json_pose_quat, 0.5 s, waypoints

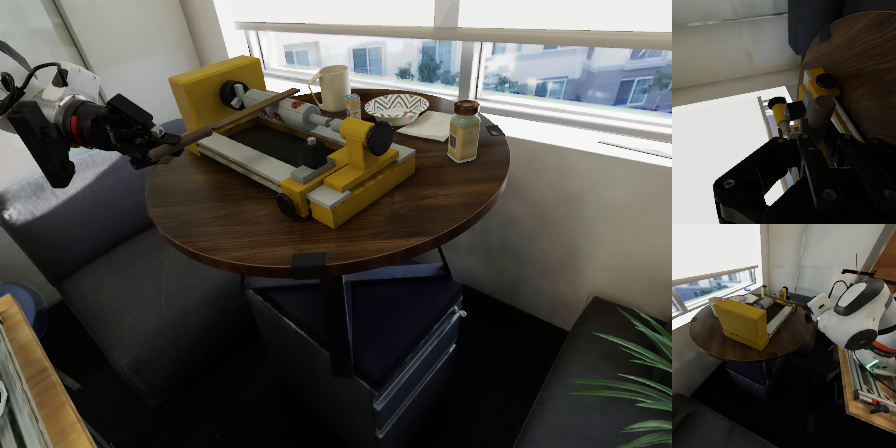R 428 1 135, 47 -85 -23, 2 27 -96, 20. Camera 218 -588 370, 54 59 -60, 67 -73 -11
{"arm": {"position": [0.428, 0.001, 0.135], "rotation": [0.198, -0.138, 0.773, -0.587], "gripper": 0.020}}

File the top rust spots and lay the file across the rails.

{"arm": {"position": [0.519, -0.002, 0.128], "rotation": [0.191, -0.139, 0.775, -0.586], "gripper": 0.000}}
